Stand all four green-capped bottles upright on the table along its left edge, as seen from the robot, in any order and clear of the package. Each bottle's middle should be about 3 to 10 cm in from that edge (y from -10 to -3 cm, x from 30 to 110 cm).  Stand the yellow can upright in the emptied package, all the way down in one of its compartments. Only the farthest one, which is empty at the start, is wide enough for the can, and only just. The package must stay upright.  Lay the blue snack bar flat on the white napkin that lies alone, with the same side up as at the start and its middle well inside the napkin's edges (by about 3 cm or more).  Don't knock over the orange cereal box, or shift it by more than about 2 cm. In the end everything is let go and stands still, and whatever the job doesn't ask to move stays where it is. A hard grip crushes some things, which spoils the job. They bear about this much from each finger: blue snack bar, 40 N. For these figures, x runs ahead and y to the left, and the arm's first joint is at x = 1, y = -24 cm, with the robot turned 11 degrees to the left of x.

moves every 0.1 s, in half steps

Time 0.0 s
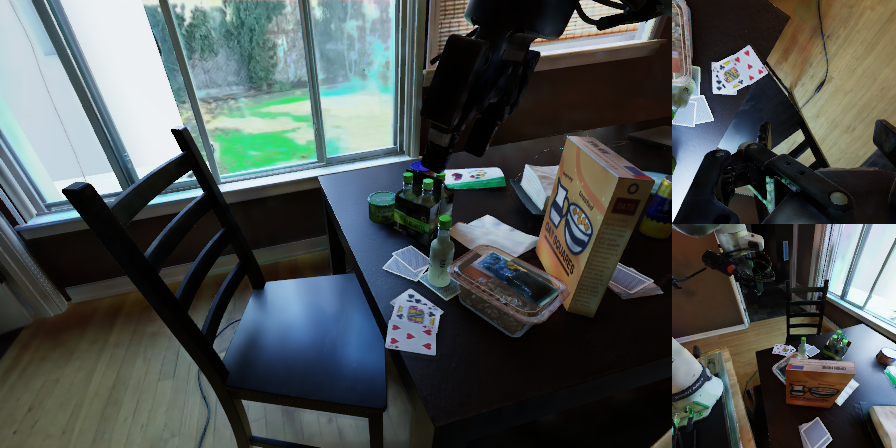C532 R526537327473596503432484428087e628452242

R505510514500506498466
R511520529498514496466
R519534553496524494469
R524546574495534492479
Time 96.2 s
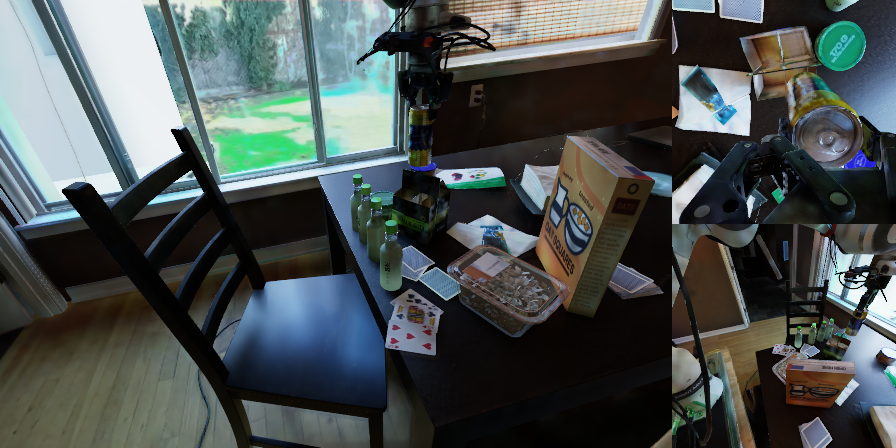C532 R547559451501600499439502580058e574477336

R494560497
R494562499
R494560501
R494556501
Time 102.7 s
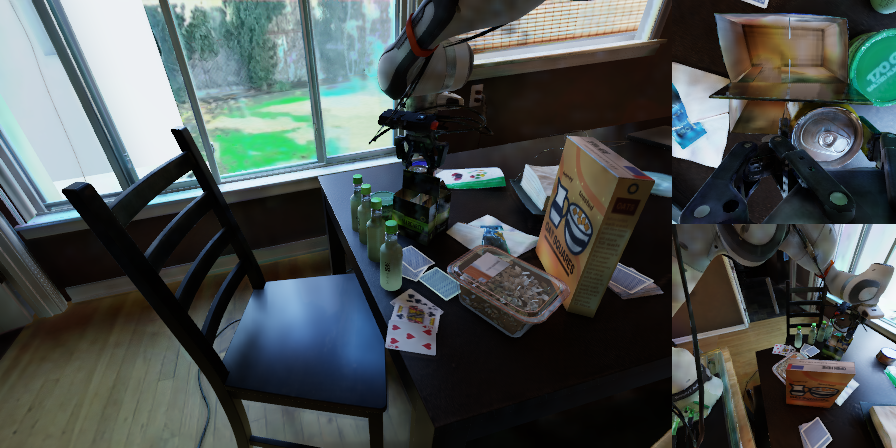C532 R547598450500600499426500568058e571487341

R501528506
R502514504
R500494502
R500494502
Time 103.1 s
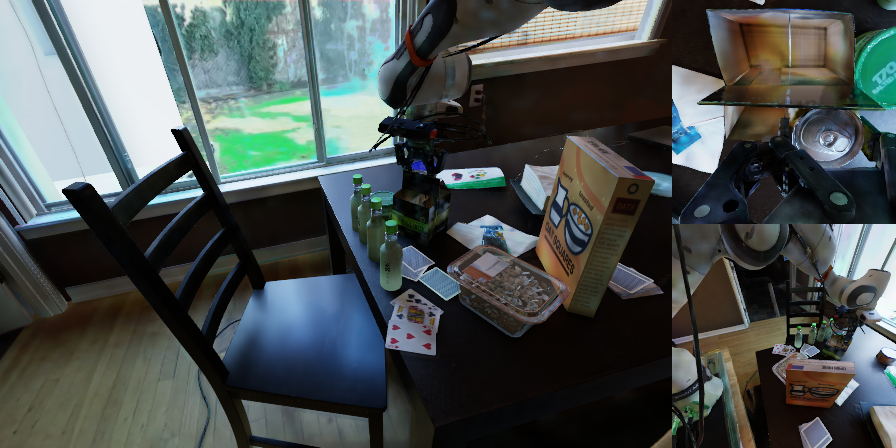C532 R547601450500600500426500568058e571489342

R500494502
R500494502
R500494502
R500494502
R500494502
R500494502
R500494502
R500494502
R500494502502500500515
R500494502502500500515
R500496502502500500515
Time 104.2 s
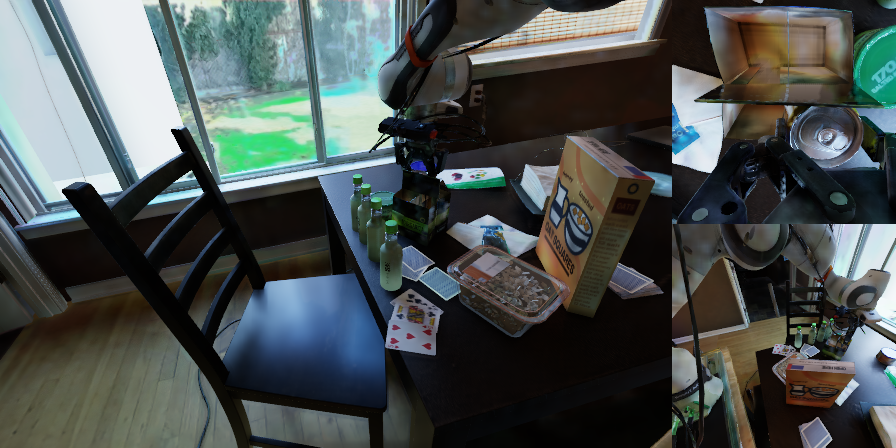C532 R547601451500600501426500568068e571489342

R502494500500500500510
R502488496
R500482496
R500480496
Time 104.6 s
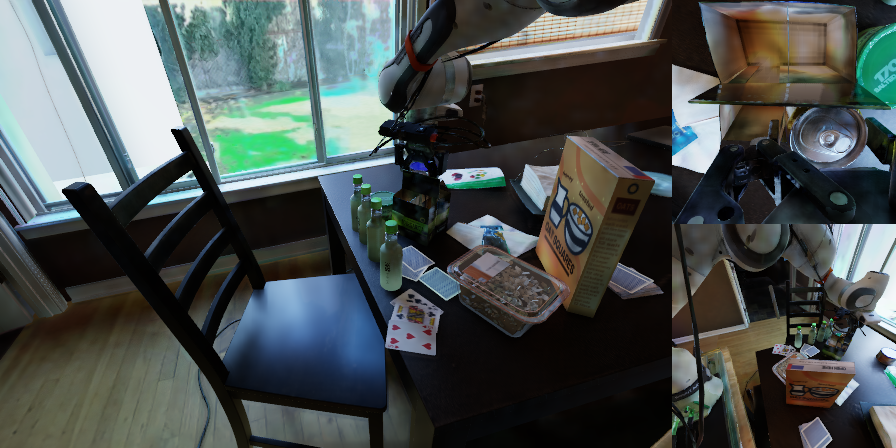C532 R547602451500600501427499568073e571490342

R500482496
R500484496
R501490494
R501496492
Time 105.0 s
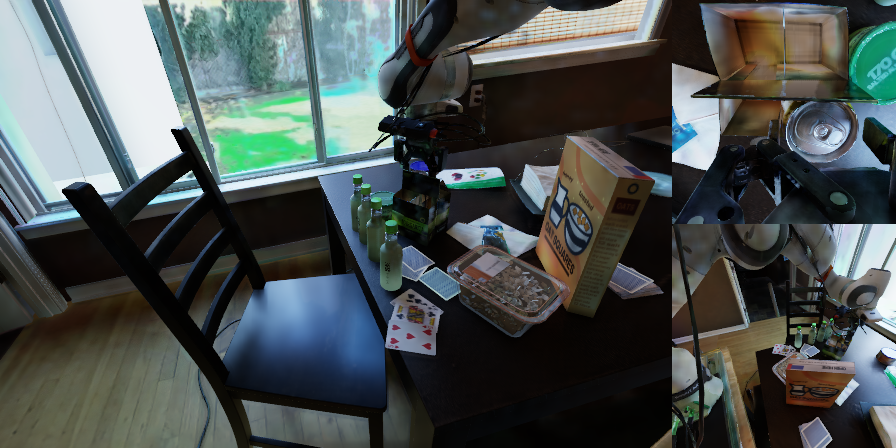C532 R547600451500600501427499568073e571489342

R501482492
R501466494
R502434496
R504408498
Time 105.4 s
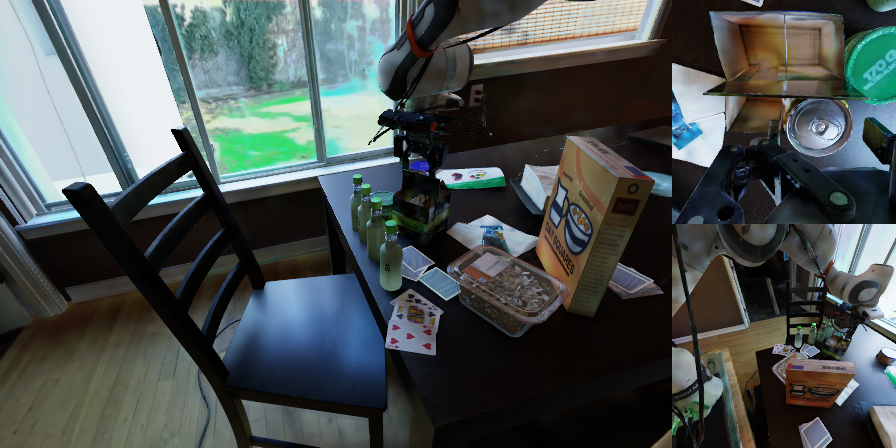C532 R546595451499600500427499568073e572486341

R508388499500500498514
R512380501500498498514
R520378504502498496512
R525380508
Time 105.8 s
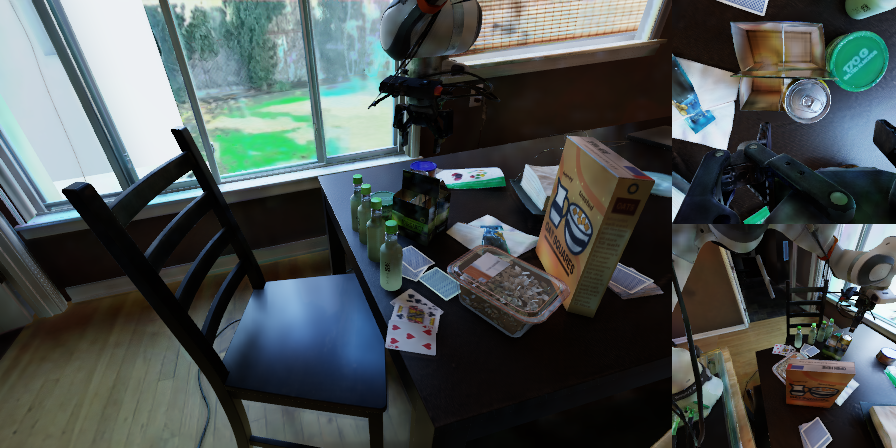C532 R547577451497600500427498568087e574479338

R527404510501498494500
R525426510501496492500
R521460510501496492500
R517488511501496492500
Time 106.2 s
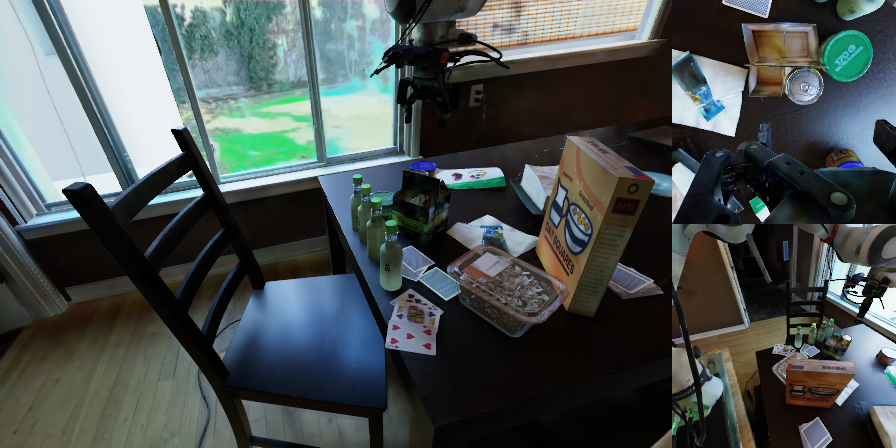C532 R548565451496600500428497569087e575475335

R515504511501496492500
R515508511501496492500
R513508511501496492500
R513508511501496492500
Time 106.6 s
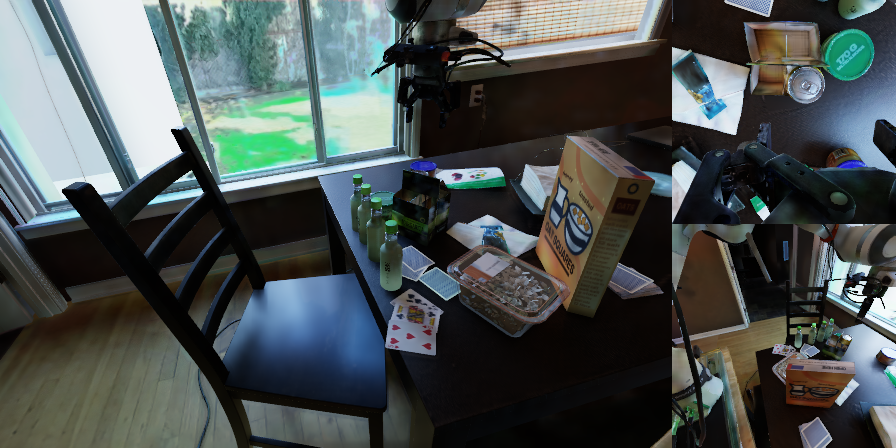C532 R549564451497600500427498569087e576475335

R511508511501496494500
R507508511
R503506510
R501504508
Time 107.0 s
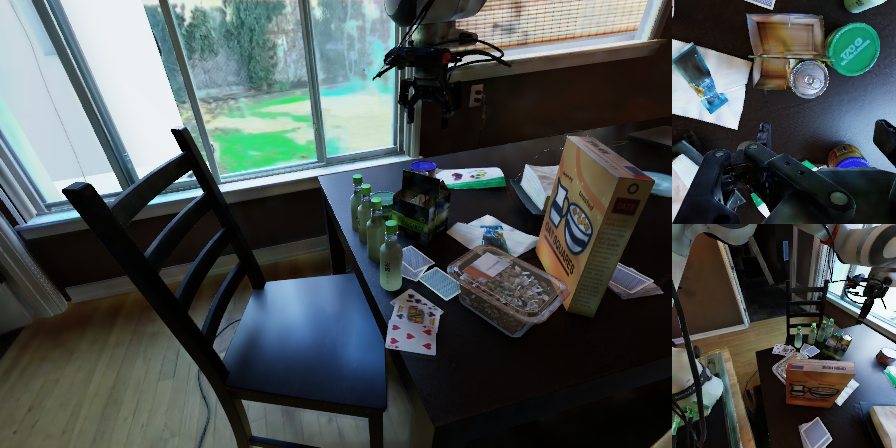C532 R550565452500600500427500568087e575476336

R500500504
hold
hold
hold
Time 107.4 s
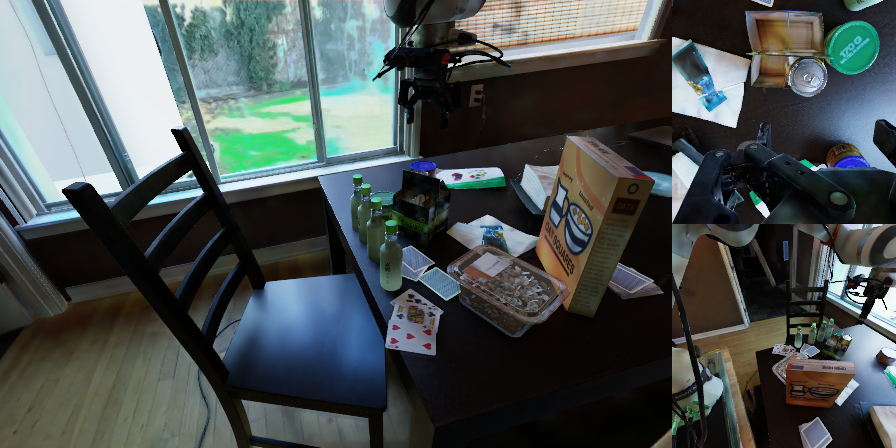C532 R550565453500600501426500567087e575477336

hold
hold
hold
hold
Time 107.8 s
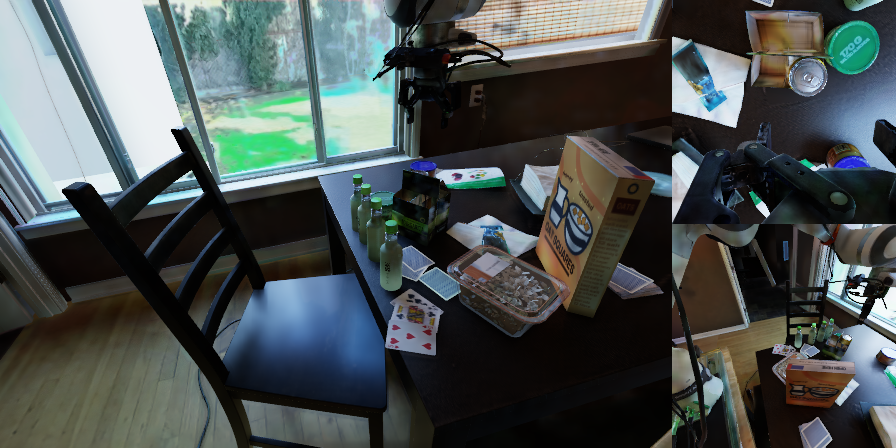C532 R550565453500600500426500567087e575477336

hold
hold
hold
hold
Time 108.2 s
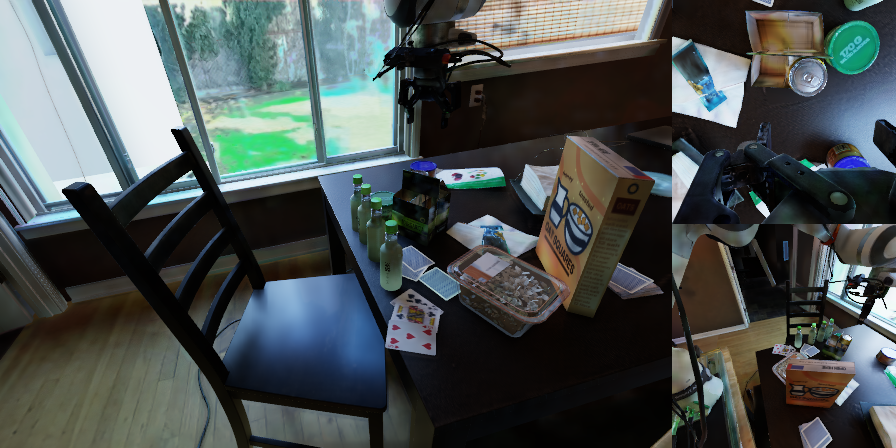C532 R550565453500600500426500567087e575477336

hold
hold
hold
hold
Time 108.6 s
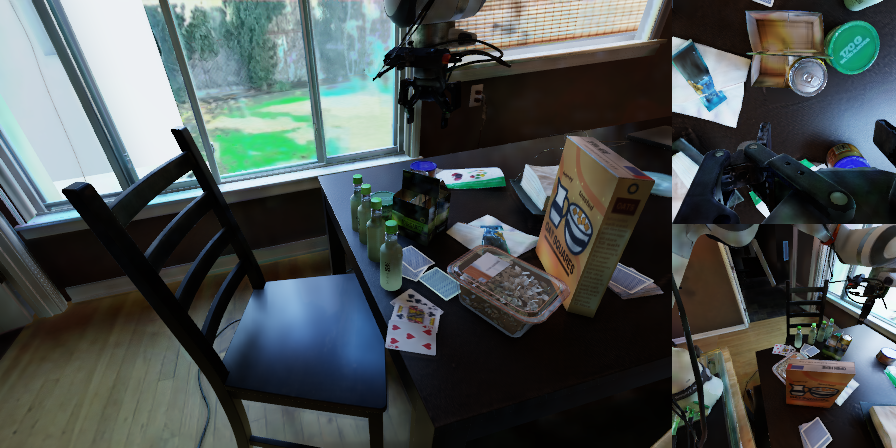C532 R550565453500600500426500567087e575477336

done
